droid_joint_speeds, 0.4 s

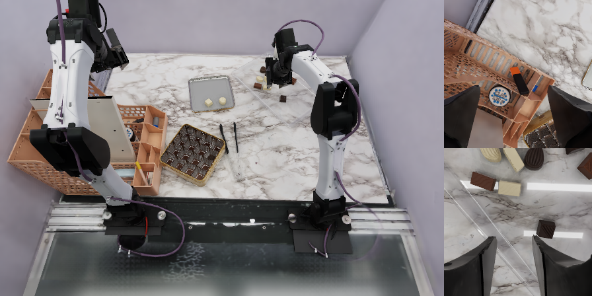R joints 14 128 112 -42 3 7, 520 -187 86, 52 8 -85, 10 -99 -3, 42. L joints 4 94 110 -68 -16 -20, 373 377 292, 55 33 -77, 52 -86 0, 86. Camera -189 15 839, 48 1 -88, 2 -100 0

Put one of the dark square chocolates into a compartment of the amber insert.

[-0.14, 0.03, -0.02, 0.01, 0.03, 0.03, 0.51, 0.00, 0.00, 0.00, 0.00, 0.00, 0.00, 0.01]
